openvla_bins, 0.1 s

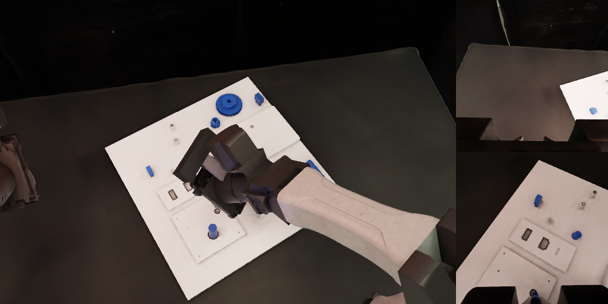R -17 97 796, -53 13 84, 46 -79 42, 10. L -323 51 648, -19 -31 93, 97 -21 13, 27. Camera 809, 0 -49 -87

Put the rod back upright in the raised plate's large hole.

135 110 137 122 139 140 0 128 128 128 128 128 128 90
